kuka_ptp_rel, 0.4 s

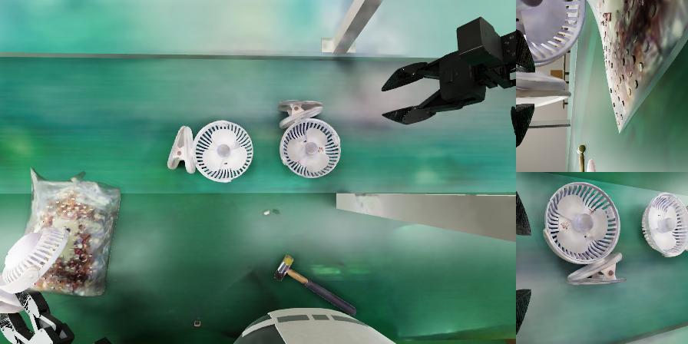R joints -39 -46 32 -100 2 37 88, 465 -195 194, -3 55 -84, 100 -4 -6, 51. L joints 77 36 1 -102 -129 61 -41, 48 601 113, 59 74 -32, -78 63 2, 29. Camera 278 92 782, 7 -3 -100, 0 -100 3

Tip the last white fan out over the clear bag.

R: GRIP(52.3)
L: PTP_REL {A1 31.74, A2 13.81, A3 20.48, A4 -22.92, A5 14.25, A6 -9.18, A7 -7.54}
L: GRIP(0.0)
